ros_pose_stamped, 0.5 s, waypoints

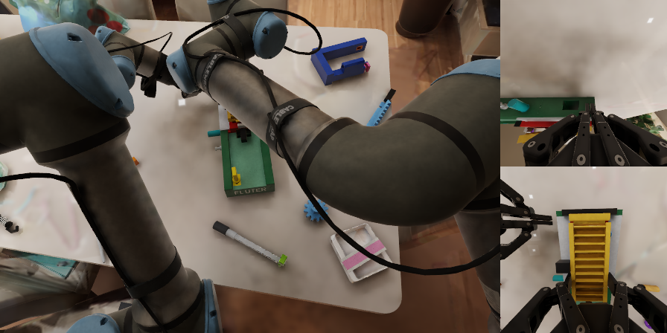R 611 182 88, -11 -1 -99, 26 -97 -2, 71. L 695 301 45, 19 -68 -70, 97 26 0, 6. Camera 84 12 758, 45 15 -88, 16 -98 -8
right_pose: {position: {x: 0.6107, y: 0.1820, z: 0.0878}, orientation: {x: -0.990, y: -0.129, z: 0.054, w: 0.003}}
right_gripper: {position: 0.0707}
left_pose: {position: {x: 0.6951, y: 0.3008, z: 0.0446}, orientation: {x: 0.563, y: 0.731, z: -0.233, w: 0.306}}
left_gripper: {position: 0.0056}

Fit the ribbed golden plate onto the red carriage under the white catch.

right_pose: {position: {x: 0.6119, y: 0.1823, z: 0.0793}, orientation: {x: -0.991, y: -0.129, z: 0.030, w: 0.006}}
right_gripper: {position: 0.0302}
left_pose: {position: {x: 0.6950, y: 0.3010, z: 0.0445}, orientation: {x: 0.565, y: 0.728, z: -0.237, w: 0.308}}
left_gripper: {position: 0.0054}
